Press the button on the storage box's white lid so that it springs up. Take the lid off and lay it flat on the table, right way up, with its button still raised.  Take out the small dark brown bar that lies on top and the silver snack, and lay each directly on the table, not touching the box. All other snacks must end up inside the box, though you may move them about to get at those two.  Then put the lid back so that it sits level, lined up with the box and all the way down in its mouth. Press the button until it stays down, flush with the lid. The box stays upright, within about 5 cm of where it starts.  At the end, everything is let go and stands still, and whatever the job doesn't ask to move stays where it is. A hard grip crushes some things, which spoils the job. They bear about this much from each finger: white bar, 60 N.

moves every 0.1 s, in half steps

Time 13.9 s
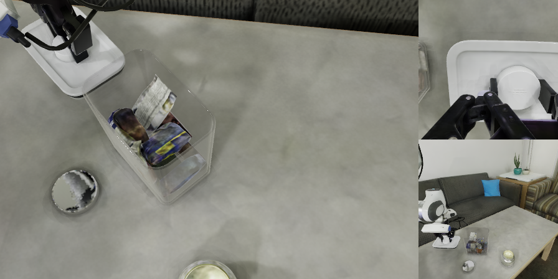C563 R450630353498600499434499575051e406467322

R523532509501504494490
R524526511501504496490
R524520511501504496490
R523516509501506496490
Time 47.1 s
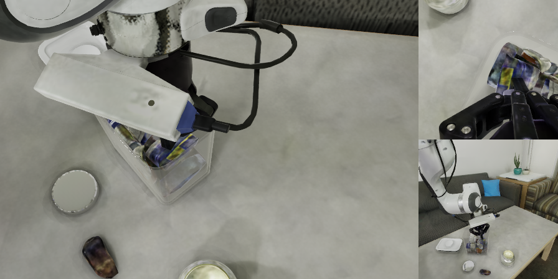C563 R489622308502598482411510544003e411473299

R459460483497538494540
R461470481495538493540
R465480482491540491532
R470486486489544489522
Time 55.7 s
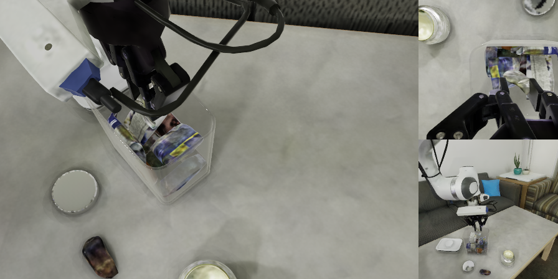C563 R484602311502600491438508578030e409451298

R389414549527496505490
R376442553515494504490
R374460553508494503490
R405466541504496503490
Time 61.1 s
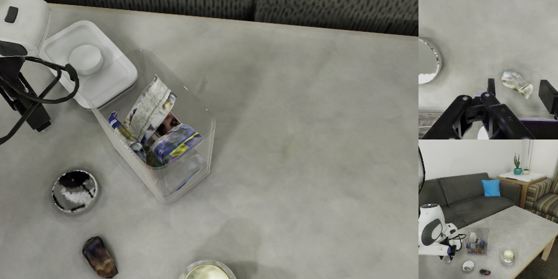C563 R436638329500600499436500577061e408471316

R501496504502500500513
R500496502
R500496502
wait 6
R499470504
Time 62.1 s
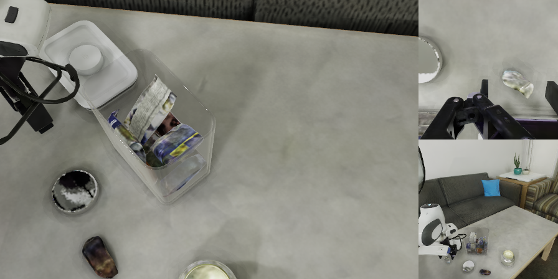C563 R437638329500600500436500577070e408470316

R499444506
R514432526
R524426545
R527436551
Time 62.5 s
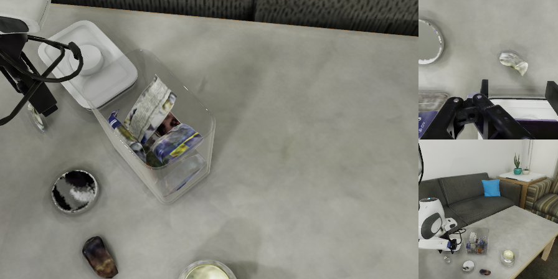C563 R440632333502600502436500577070e408465316

R530456559497498504500
R532472562495500505500
R537488564495500505500
R541504563495500505500
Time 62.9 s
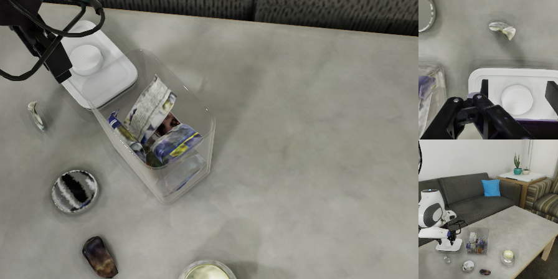C563 R446625343501600503435499576070e407461317

R540516559494502503500
R537524552494502503500
R530532542494502503500
R521534534494502503500
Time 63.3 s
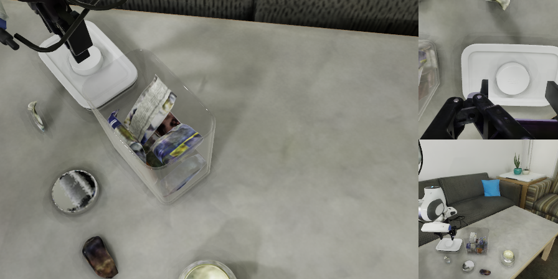C563 R451625351501600502435499576070e407463319

R513538522494502503500
R508540513
R505540507
R505540505
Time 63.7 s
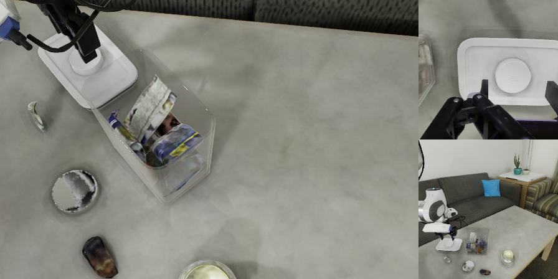C563 R452628353501600502435499576070e407466320

R503538508
R503536508
R503532508
R501526506
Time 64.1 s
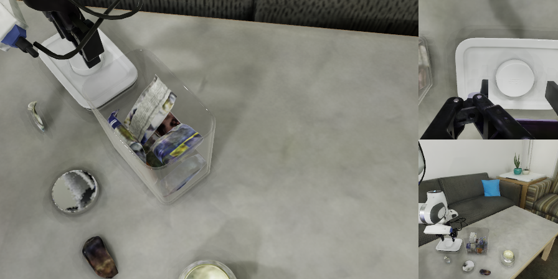C563 R453632353501600502435499576070e407470320

R501520506
R499516506
R499514504
R499514504
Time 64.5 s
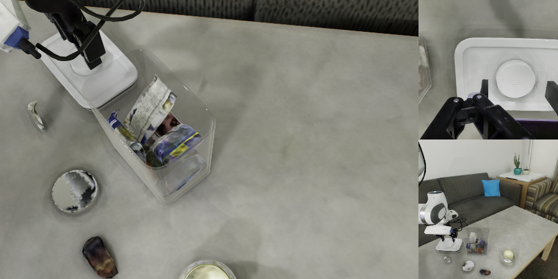C563 R453633353500600501435499576070e407471321

R499512504
R500510502
R502506498
R503502496
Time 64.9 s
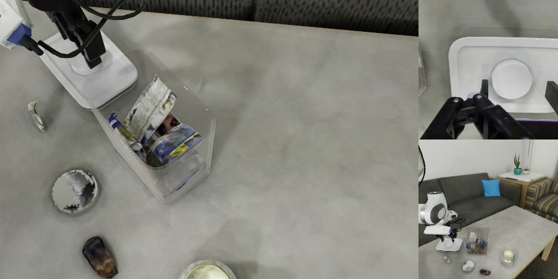C563 R452634355499600500436499576070e406472322

R503500494
R503498494
R501498496
hold
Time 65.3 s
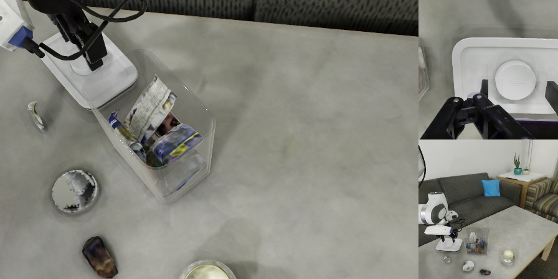C563 R453634354500600500436500577070e406473322

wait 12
R498514498
R498530498
R498538498
R498546500
R502540502
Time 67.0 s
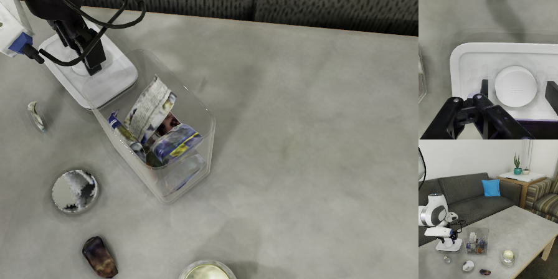C563 R452637353499600499436500577070e406475322

R504530503
R507520505502500498460
R507514505502500498460
R507512505502500498460
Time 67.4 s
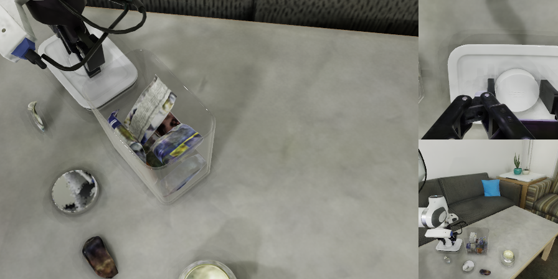C563 R452639353499600499436500577054e406477322

R505512505502500498460
R504512503502500498460
R504512503502500498460
R503512504502500498460
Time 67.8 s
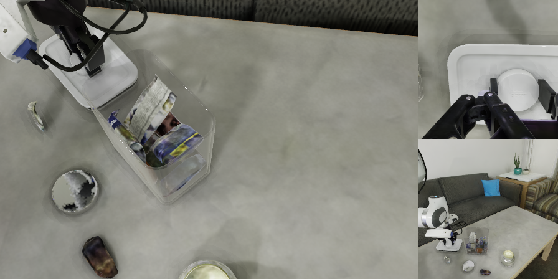C563 R452639353499600499436500577051e406477322

R503510504
R503506504
R502506502
R502508502
R502480502
R502452502
R502408502
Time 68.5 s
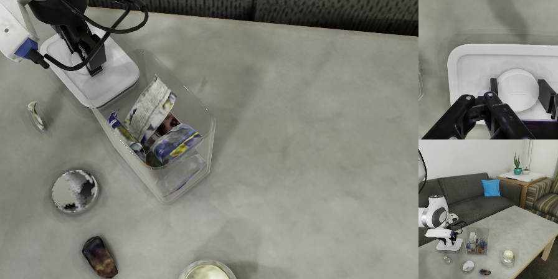C563 R453639353500600500436500577051e406477322

R498366500
R492330497
R483354494
R472342490
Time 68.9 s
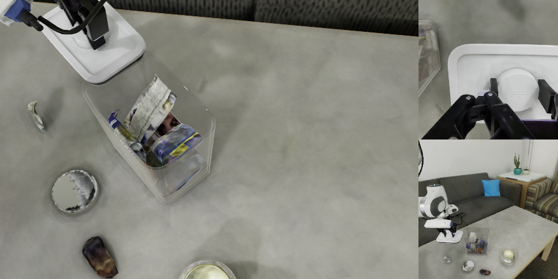C563 R457623355503600501436501577051e406463322

R466336486497500506490
R461320483497500508490
R462354485497500508490
R486370453499500508490
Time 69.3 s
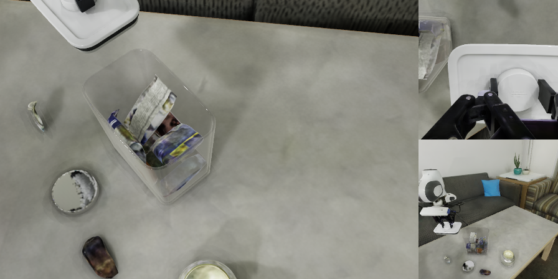C563 R458606355503600500436502577051e403448320

R506390423499500508490
R524422404501500506490
R533444399501496506490
R534462405503494506490
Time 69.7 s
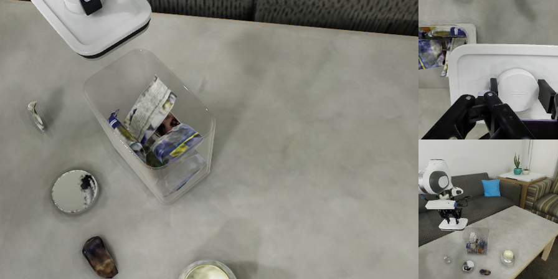C563 R465596342503600499438503579051e403440311

R518472435503494506490
R523476443503494506490
R531476445503492506490
R542478438503492504490
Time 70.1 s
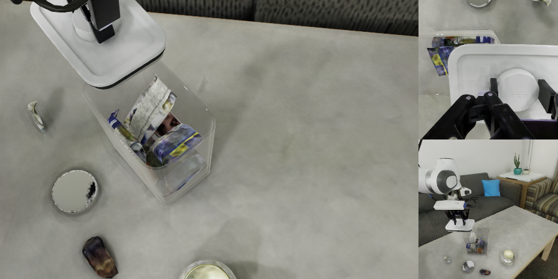C563 R470595332502600499438502579051e404440304

R538482449503494504490
R541486444503494504490
R538492449503494506490
R538492453505494505490
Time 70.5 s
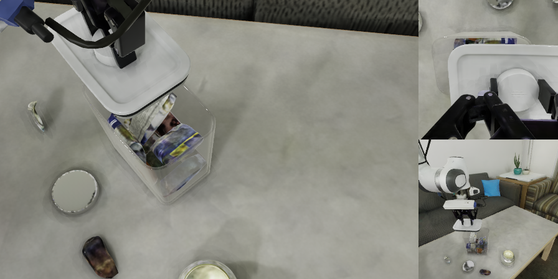C563 R476594323502600498438503579051e405441299

R535492457504494503490
R528492466504494503490
R519498477504494503490
R513504488504494503490
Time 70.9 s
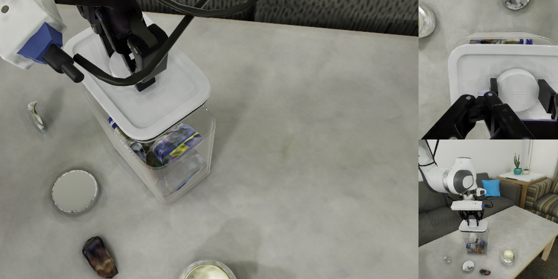C563 R481595316502600498438503579051e407444296

R507508495504494503490
R505508495504494503490
R505506493504494503490
R505504491504494503490
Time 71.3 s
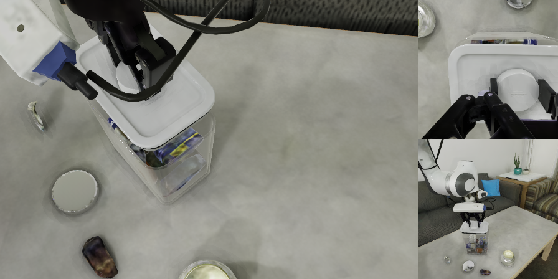C563 R482598316502600498438502578051e408447295

R507502491504494503490
R505500493504494503490
R503494496504494503490
R500490498503494504490
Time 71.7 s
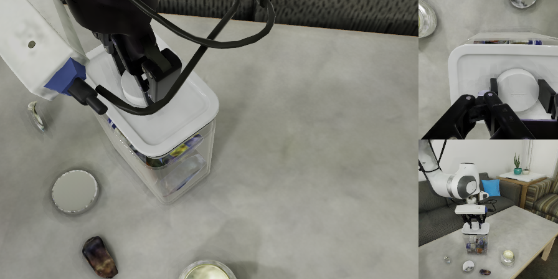C563 R483600315502600498438502578051e408449294

R498486500503494504490
R498486500503494504490
R498484500503494504490
R498486500504496503490
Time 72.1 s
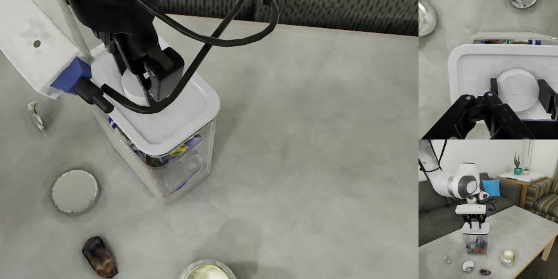C563 R483600315501600499437501577051e408449294

R498488498
R496490497
R496492497
R494492499
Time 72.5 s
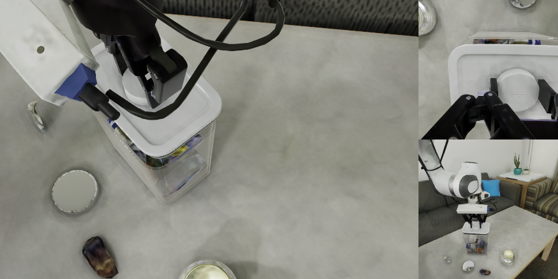C563 R484599314500600500436500577051e408449292

R494494503
R494494503
R494496501
R494498499
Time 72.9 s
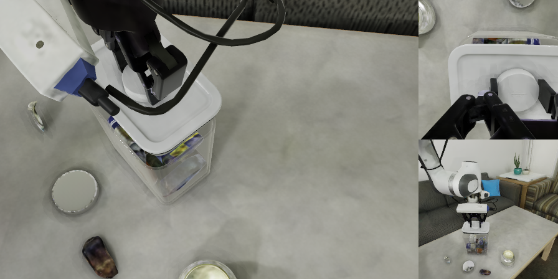C563 R483598315500600501436499577051e408448292

R494500499
R496500499
hold
hold
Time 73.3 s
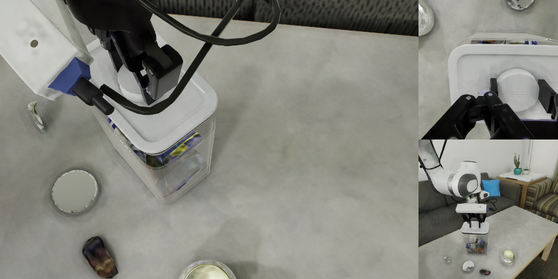C563 R482598315499600501436499577051e408448292

hold
R504500497
R504502497
hold
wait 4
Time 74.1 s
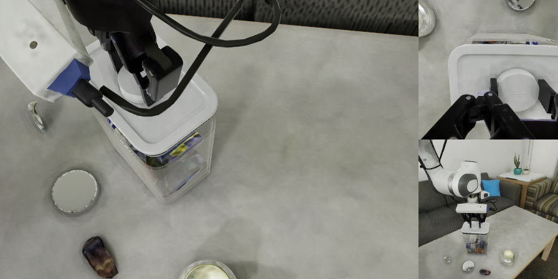C563 R483598314499600500436499577051e408448292

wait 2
R506512503
R508524503
R508532503
R510540503
R512538502
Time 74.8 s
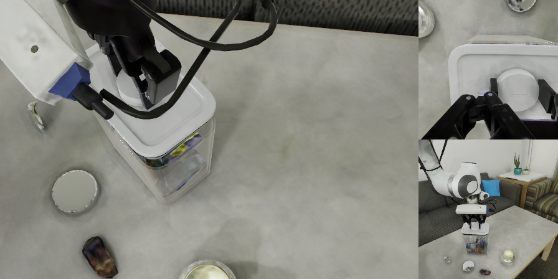C563 R482599314499600500436500577051e408448293

R512538502
R515536504
R515534504
R511534505
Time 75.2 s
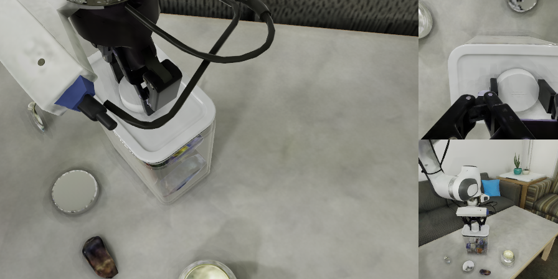C563 R482603314499600500436499577051e409451293

R506534503
R504534503
R506528503
R508522503
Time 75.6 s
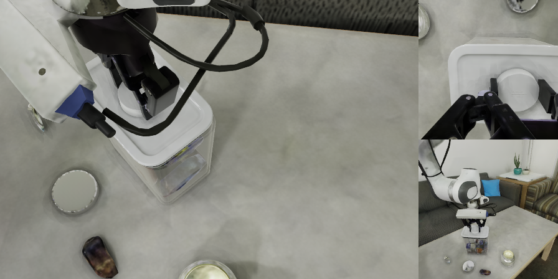C563 R481605314499600500436499577051e409453293

R510518503
R510518503
R510516503
R510518503
R508516503
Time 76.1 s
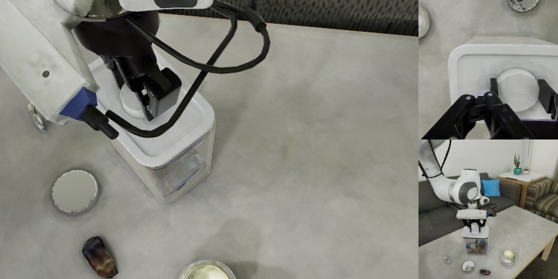C563 R482606314499600500436499577051e410454293

R506512501
R504508501
R502508500
R500508500
R500508500
R500508500
R500506500
R500506500
R500506500
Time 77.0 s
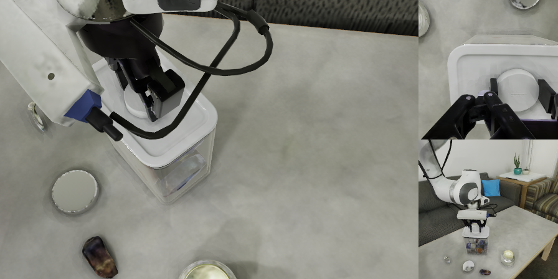C563 R483607314500600500436500577051e410455293

R500506500500498500514
R500506500500498500513
R500506500500498500513
R498504500500498500508
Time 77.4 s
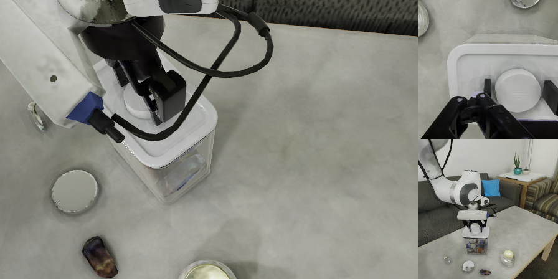C563 R483608315500600500436500577064e410455293

hold
R498496500
R498496498
R498496498
R498496498
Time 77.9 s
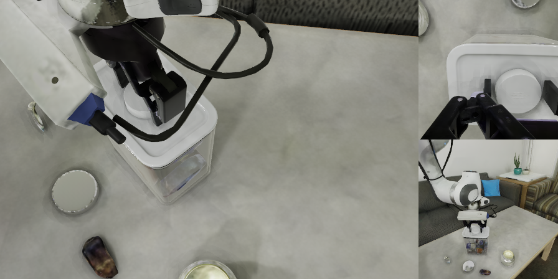C563 R483608315500600500436500577064e410456293

R498496500
R498496500
R498476500
R498458500
R498448500
